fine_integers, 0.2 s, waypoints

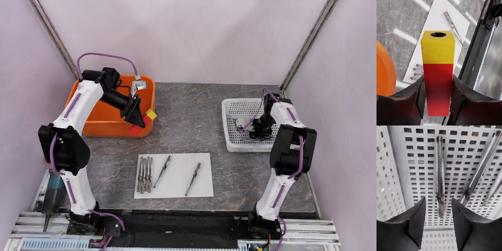R 394 -372 54, 6 18 -98, 99 10 8, 37. L 345 138 216, -8 -80 -60, -73 -36 58, 32. Camera -119 -44 913, 55 0 -84, 2 -100 1
39430,-37227,5357,-20354,-22705,-2674,3741,34480,13833,21637,20346,-9290,3642,3209

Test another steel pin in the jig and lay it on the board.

39681,-36259,6196,-20076,-22666,-3314,3792,34480,13825,21648,20339,-9299,3648,0
